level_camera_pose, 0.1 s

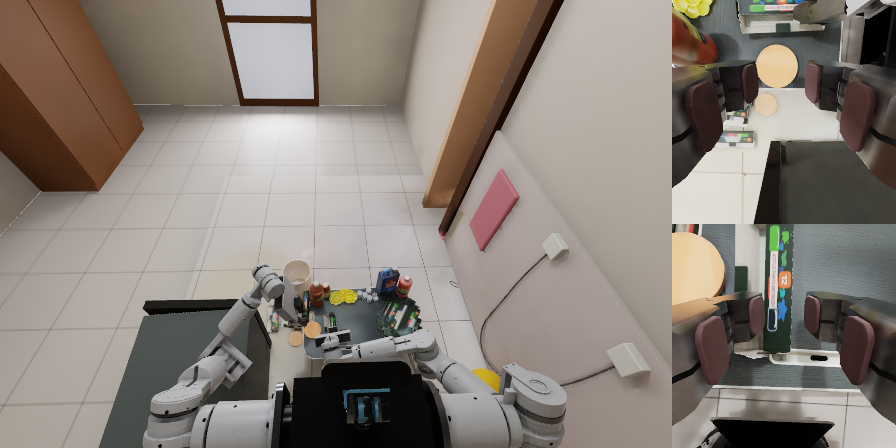R 26 1493 550, 6 90 42, 99 -12 10, 50. L -133 1352 573, 28 96 2, 6 1 -100, 57. Camera 1549, 1 76 65, 100 -2 0
R506873388506590542599488510050 L467838393528596502506501400057

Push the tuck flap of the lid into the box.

R506874388506591542599489512050 L467838393528596502506500400057
